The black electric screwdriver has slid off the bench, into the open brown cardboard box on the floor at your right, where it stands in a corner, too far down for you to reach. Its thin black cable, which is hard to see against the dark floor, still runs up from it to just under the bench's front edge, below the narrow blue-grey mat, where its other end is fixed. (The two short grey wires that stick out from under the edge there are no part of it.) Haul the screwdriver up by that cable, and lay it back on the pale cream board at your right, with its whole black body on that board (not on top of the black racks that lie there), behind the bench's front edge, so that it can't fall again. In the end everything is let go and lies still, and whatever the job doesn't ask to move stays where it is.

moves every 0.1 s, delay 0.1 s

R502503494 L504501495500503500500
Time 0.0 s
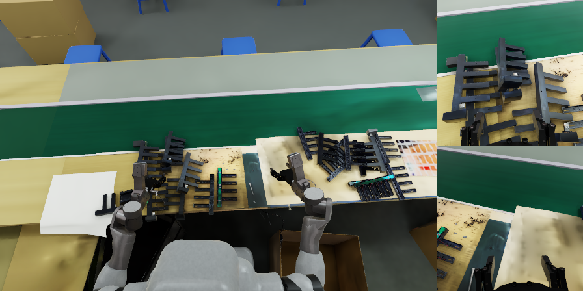C561 R558756365472559576594501533070e567745240 L421756355509558581599499490070e396743229

R504506488501502499500 L508501489501505500500
R507511477502503499500 L513503479501509499500
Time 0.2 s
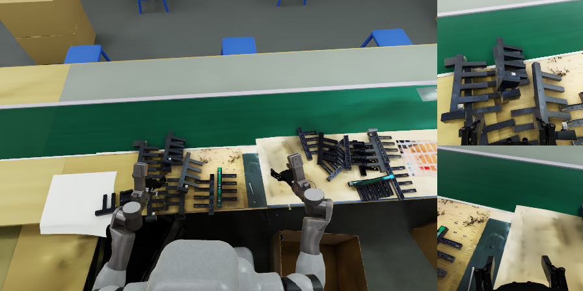C561 R559756364473558577595501533070e566745238 L423756354511558581599499487070e395742227

R508516470502504499500 L517504473501513499500e467476475
R507513477500503500500 L510504480501508500500e474480484
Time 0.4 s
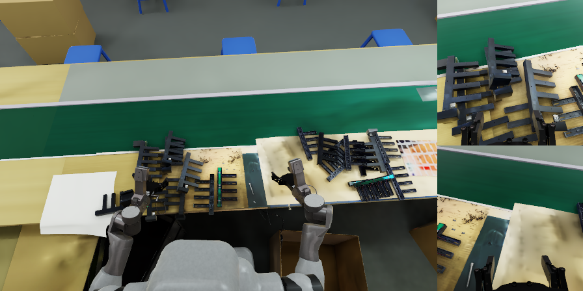C561 R560758359475557579595499531070e564745232 L426756350518556581598498480070e391739223

R507513477500503500500 L510505480501508501500
R509513473502503499500 L517504475501512499500
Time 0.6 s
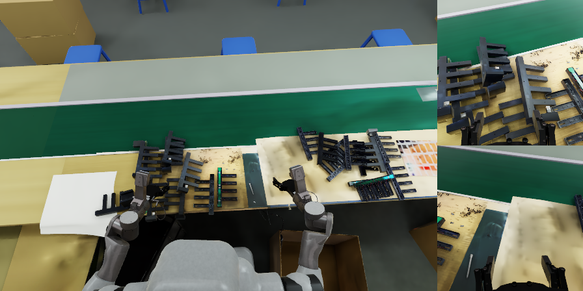C561 R562761355477556579596499529070e562744226 L428757346522555580597498474070e385735219

R510518467501504499500 L517505472501513500500
R511518466501505499500 L516505472501512500500
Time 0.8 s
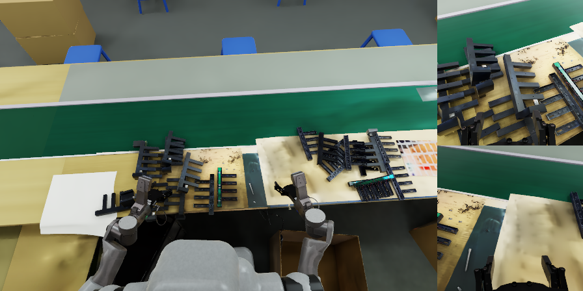C561 R564763350479555581596497527070e558743220 L432757342530554578594498465070e381730216

R510518465501505499500 L517506471501513500500
R510518465501504499500 L517506471501513500500
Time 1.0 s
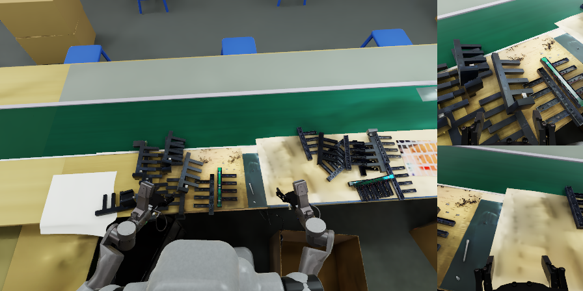C561 R566766344482554582597496524070e555740212 L436758336538553576590498457070e378725212

R511519466501504499500e490479465 L517507472501513500500
R511520466501505499500e494477466 L518506474502513499500
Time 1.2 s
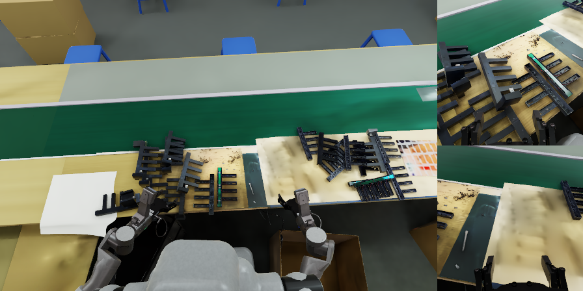C561 R568769337485552584598495521070e551737206 L440759331545552573586499448070e374720210

R510523465500505499500 L518507474501512499500
R509526467501505499500 L518509476501512500500
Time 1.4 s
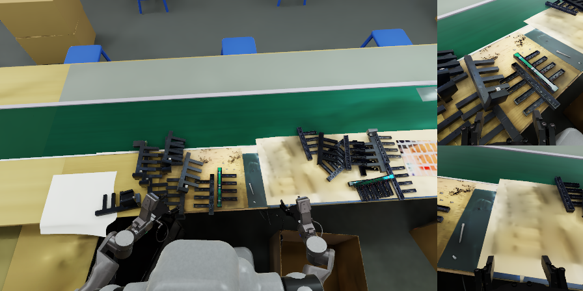C561 R570772331488551585598493518070e550733199 L444759326552550569580499440070e372716208

R510528470501505499500e497480478 L519510477501513500500
R509529471501506499500e505479479 L520511478501513499500
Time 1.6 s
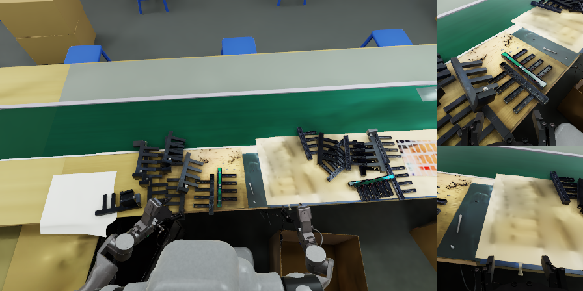C561 R573777326491549587599492514070e548729195 L449760322558549565575500433070e370714208

R505532474500503499500 L522512479501512499500
R504535477500502500500 L524513480501511499500
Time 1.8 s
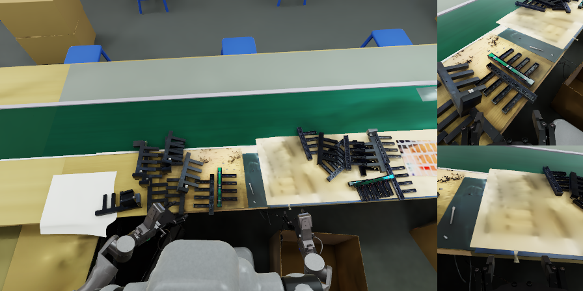C561 R575782321495548588599491511070e548726191 L453762317565547560568500427070e369712209

R505535480500503500500 L525512481501511498500
R503536485500503500500e514497499 L527514483501511498500
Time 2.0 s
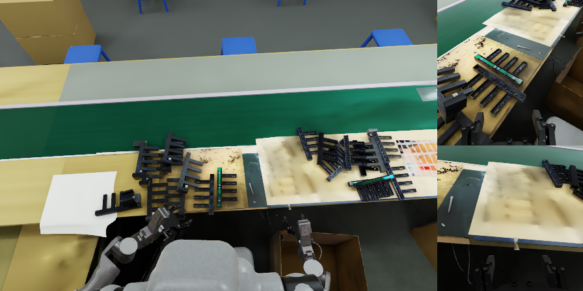C561 R576789317496547588599490509070e548725191 L458764313570546555562500421070e369713210

R501536492501503500500e520500502 L529516485501510498500
R499537493500501499500 L530516486501509497500
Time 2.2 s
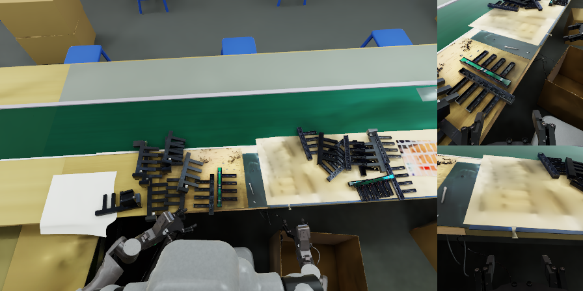C561 R577795314499546589599490506070e550725191 L464767310574545550555500417070e370715212

R499524496 L520510491500506498500
R499523500501502500500 L520511493500506498500
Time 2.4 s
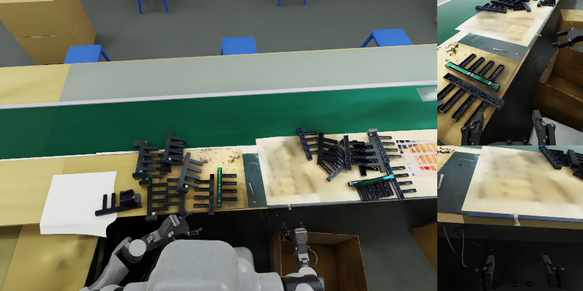C561 R577802313500546589599490505070e552726192 L470770307578543545550500414070e372719213

R500529501502502499500e510510512 L527515493501508498500
R498536500501503500500e512512515 L531519492501509497500
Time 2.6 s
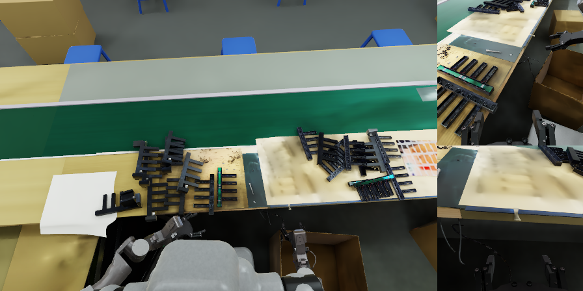C561 R577807313502545589599489503070e552728194 L474772306581542542546500411070e374722215

R498524500 L521512496500506498500
R497523501 L521513496500506498500
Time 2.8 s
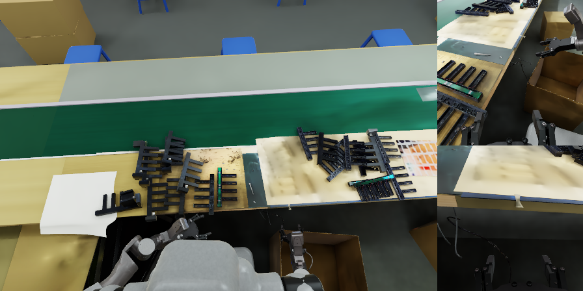C561 R577813312504545589599489502070e554730197 L480776305584540537541500409070e376726217

R499528502501501499500 L527516494501508498500
R498532501 L529518493501508498500
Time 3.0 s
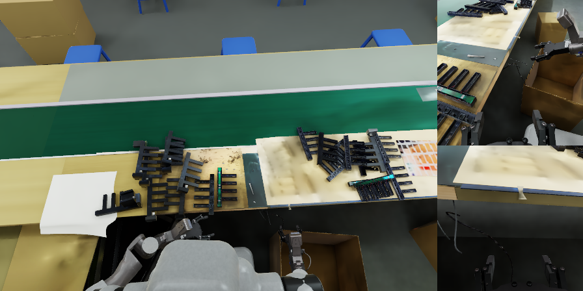C561 R577818312504544590599488501070e554732199 L484778304586539533536500407070e379729219

R497523502e506510515 L520512497501505498500
R496518502e507507512 L517511497500504498500
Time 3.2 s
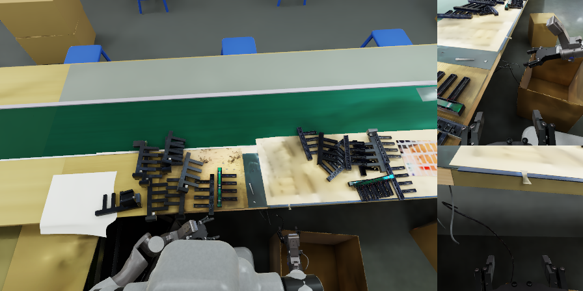C561 R576824312505544590599488500070e554735203 L490781303588537529531500405070e382733221

R496516502 L517511497500505499500
R497516502 L516509497500505499500
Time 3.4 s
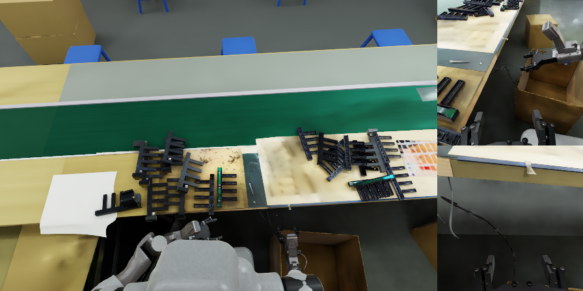C561 R575827312505544590599488500070e555736205 L493784302589536526528500404070e384735223

R498513502 L512507498501503499500
R498510502 L510507498501503499500
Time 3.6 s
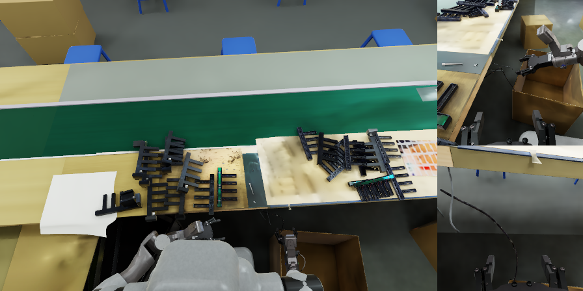C561 R575830312505544590599488501070e555738207 L496785302590536524525500403070e386737225

R499506502 L507505498
R499505502 L505504499
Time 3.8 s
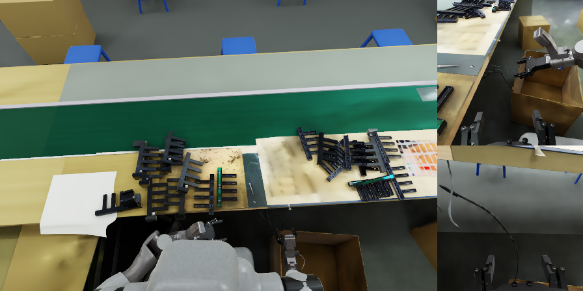C561 R575832313505544590599488501070e555739209 L498786301591535522524500403070e387738225

R499505501 L506504498500502500500
R498506501e506502505 L506504498
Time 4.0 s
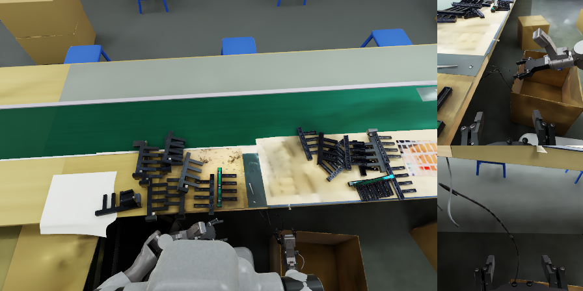C561 R574833313505544590599488501070e555739210 L499787301591535521523500403070e388738226

R498506501e506502505 L506503500500502499500
R498505501 L506504499
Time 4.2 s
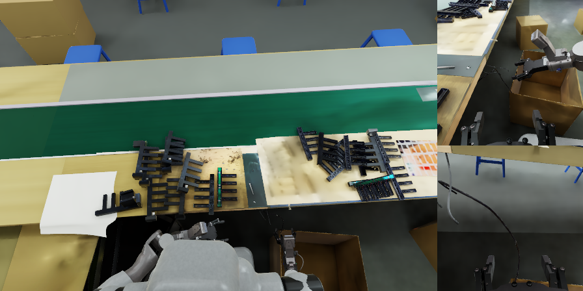C561 R574834313505544590599488500070e556740211 L500787301592535520521500402070e389739227

R500503501 L504503500
L502501499
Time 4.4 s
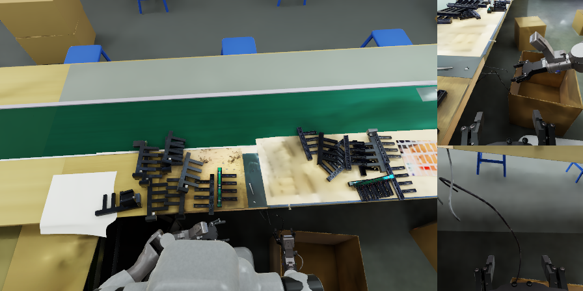C561 R574835313505544590599488501070e556740211 L501788301592534519521500402070e390739227

hold
hold
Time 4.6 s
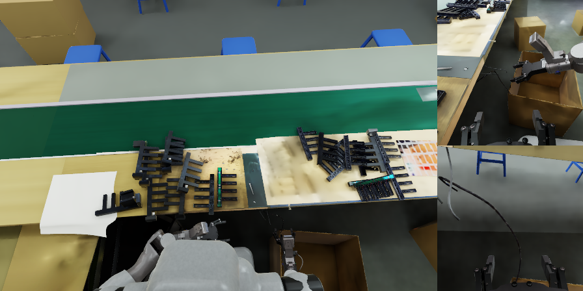C561 R574836313505544590599488501070e556740212 L501788300592534519521500402070e390739227

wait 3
R500504506
R501508512
R502513523501501500490
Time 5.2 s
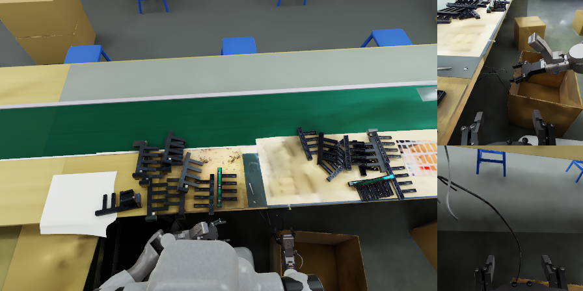C561 R574837314505544590599488501070e556741214 L501788300592534519521500402070e390739227

R502516529501501500490
R502516530500500500486
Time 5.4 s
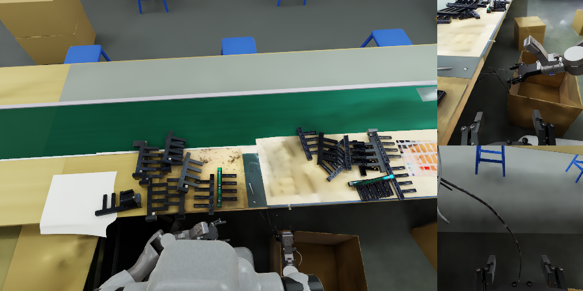C561 R574840318505544590599488500065e556743219 L501788300592534519521500402070e390739227

R502513528500500500491
R502511525501500500482
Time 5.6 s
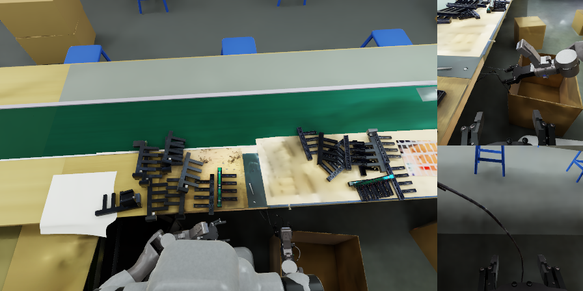C561 R575843324506544590599488500056e556746227 L501788300592534519521500402070e390739227

R501510523501500500486
R502509519500500500483
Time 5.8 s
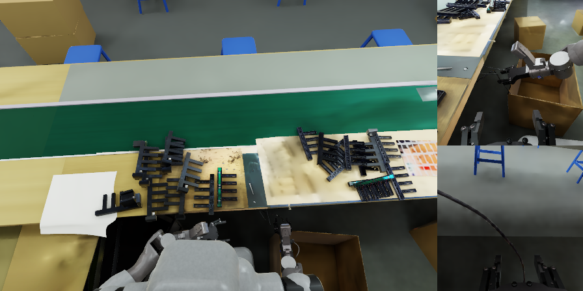C561 R575845328506543590599488500046e556747234 L501788300592534519521500402070e390739227

R501507517500500500490
R500503510500500500463
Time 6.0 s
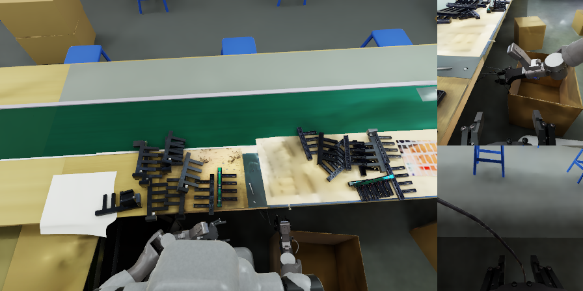C561 R575847332506543590599488500036e556748239 L501788300592534519521500402070e390739227

R500501505500500500467
R500501500499500500480
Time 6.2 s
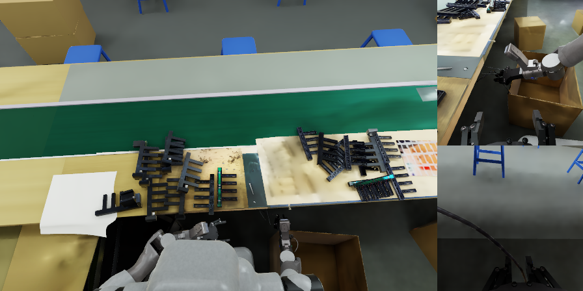C561 R575848334506543590599488499011e556748242 L501788300592534519521500402070e390739227

hold
hold
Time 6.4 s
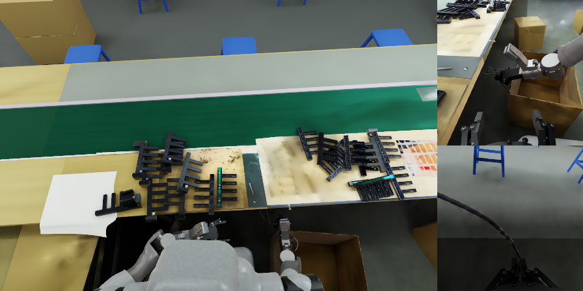C561 R575848334506544590599488500002e556748242 L501788300592534519521500402070e390739227

hold
R501495494
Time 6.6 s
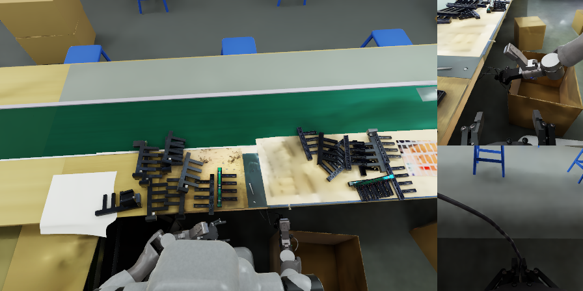C561 R575847334506544590599488500002e556748242 L501788300592534519521500402070e390739227

R502490490
R503480483
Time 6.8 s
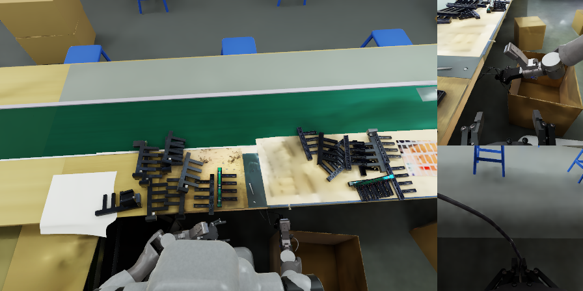C561 R575846333506544590599488500002e556747238 L501788300592534519521500402070e390739227

R504473479
R502480486
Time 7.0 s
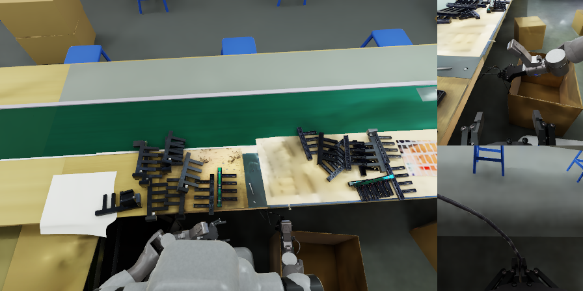C561 R576843329506545589599488500002e557746230 L501788300592534519521500402070e390739227

R501479487
R501471487
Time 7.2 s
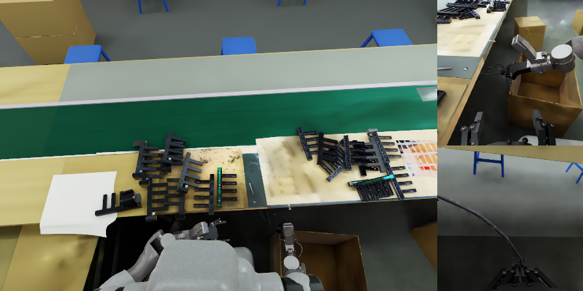C561 R577839326506545589599488500002e557744223 L501788300592534519521500402070e390739227

R501472487
R499471490501497500499
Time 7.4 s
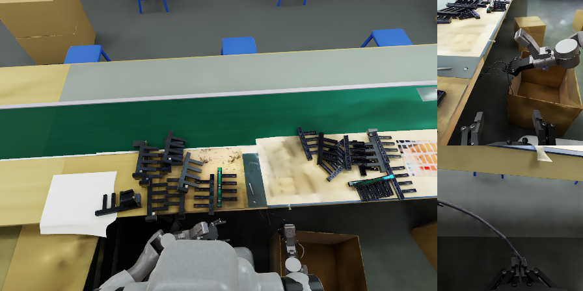C561 R577833324506544589599488500002e558742217 L501788300592534519521500402070e390739227

R497466492501494500499
R500466493502495499499
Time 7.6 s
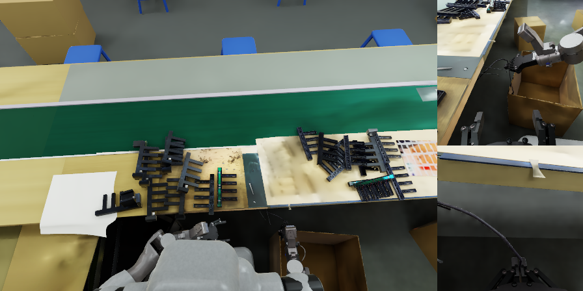C561 R576828322503544590599488503002e559739211 L501788300592534519521500402070e390739227

R499466494502495499499 L504502501
R496464495501494499499 L509504502
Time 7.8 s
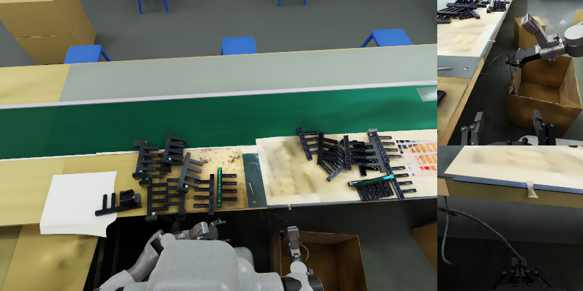C561 R576822320500544590599488506002e561736206 L501788301592534519521500402070e390740228

R497465497501495499499 L510504502500500501500
R493465497501495499499 L515506503
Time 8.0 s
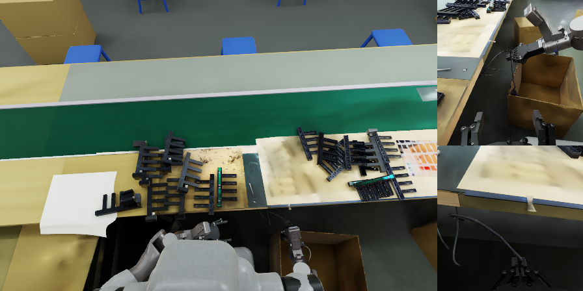C561 R575815319496543590599487510002e563732202 L503789301592534519521500402070e392741228

R489464496501494499499 L521507504500500502500
R489467498502495499499 L520507503
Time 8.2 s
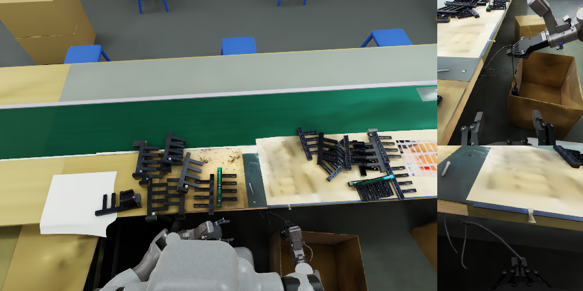C561 R573809318493543590598487514002e564729199 L507791302591535519521500402070e394742229

R485470498502494499499 L522506504500499501500
R479470499502492500499 L525510505
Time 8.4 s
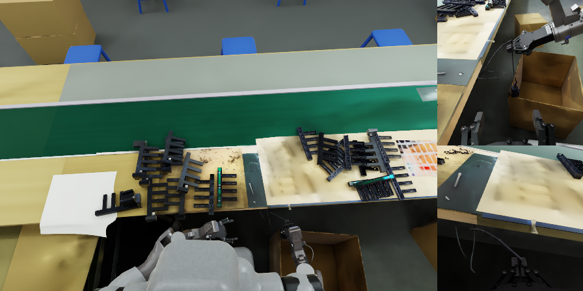C561 R570803317490542590597486518002e565725196 L511792303591536520521501402070e398744231

R485477500502493500499 L520506503499500501500
R482479500503493501499 L519507504
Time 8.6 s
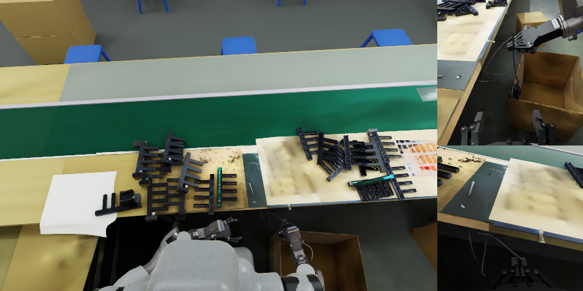C561 R566798317485542590596486523002e566723194 L516793304591537520522501402070e401745233

R475477500503492501499 L524509506500499502500
R480481502503494501499 L519507503
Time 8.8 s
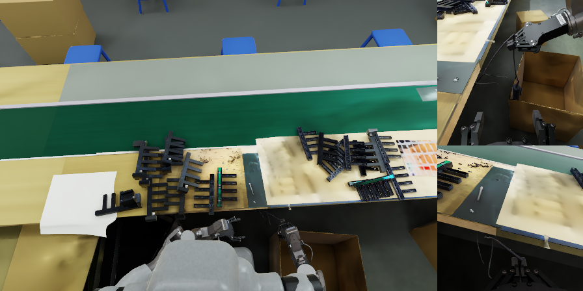C561 R563795316480540589595486527002e567721193 L519795305590538521522501402070e404746234

R477483502503494501499 L520506502
R474482501503493501499 L521509504499500502500
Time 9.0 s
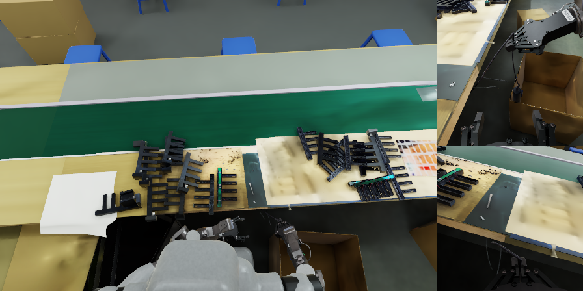C561 R559792316477539589594486531002e568720192 L524796306590539521522501403070e408748236

R475483502503493501499 L520506503
R480486502502495501499 L516505504
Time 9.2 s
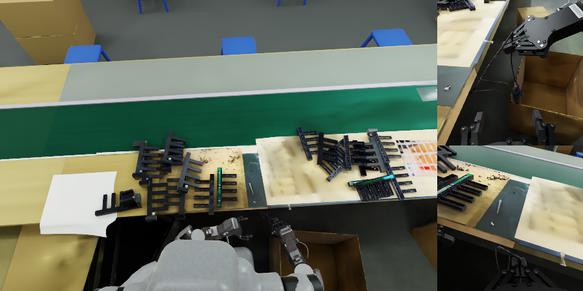C561 R554789316472538588593486535002e568719191 L528798306589540521522500403070e412748237

R482487502502495501499e497499498 L514506503500499501500
R484488501502496501499 L513505502
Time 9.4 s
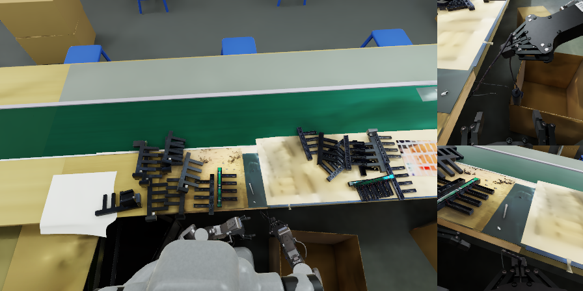C561 R550787316469537588591486538002e568718191 L531799307589541521523500403070e414749239

R489490502502498501499 L511504501
R490491502502498501499 L508504502
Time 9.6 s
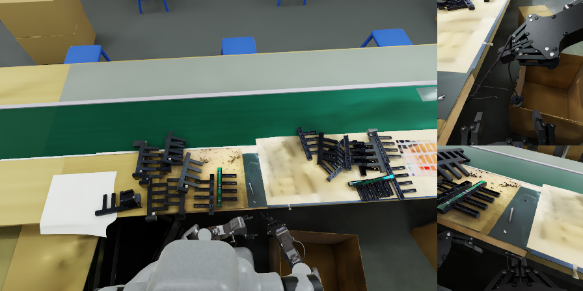C561 R548786316467536587591486540002e568718191 L533800308589541521523500403070e417749240

R491492501 L505502501
R492492501501498501499 L505502501500500501500
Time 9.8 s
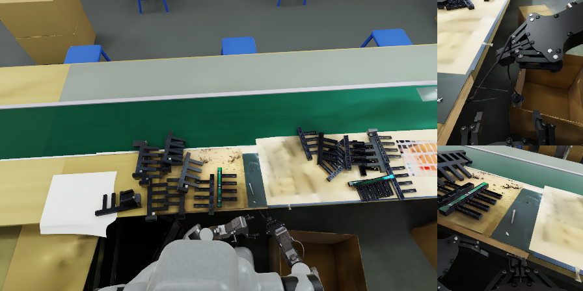C561 R546785316466536587590486541002e568718191 L535800308589541521523500403070e418749240

R492492502 L505502501
R492492502501498500499 L506502501e501500509
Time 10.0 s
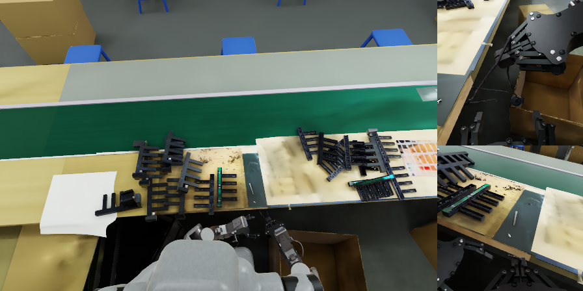C561 R545785316465536587590487542002e568718190 L536801308588542521523501403070e419749241

R491492502502497500499 L506503501e501499509
R493493501 L504503501
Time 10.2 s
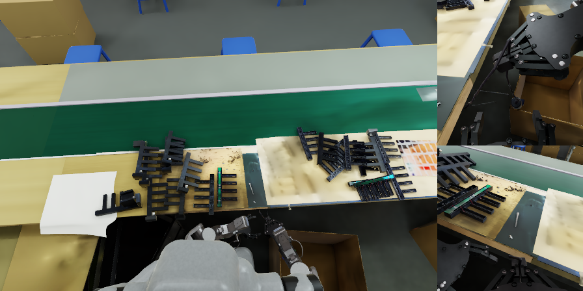C561 R544784316464535586589486543002e568718190 L537801309588542522523501403070e419749242

R495494501 L502502500
R496494502
